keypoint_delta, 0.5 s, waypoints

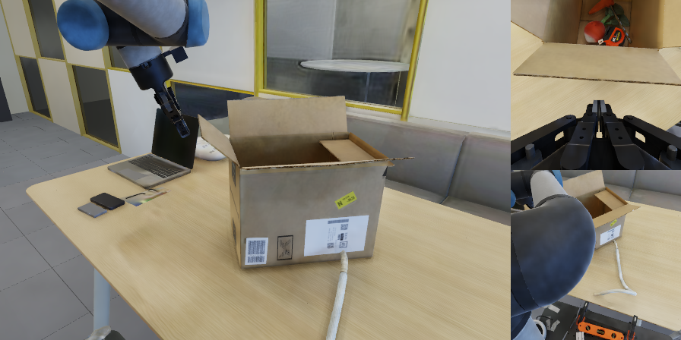R -161 209 727, 37 92 10, 25 0 -97, 1. Camera 538, 0 39 92, 100 0 0

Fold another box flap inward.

R617477527462513483460512492
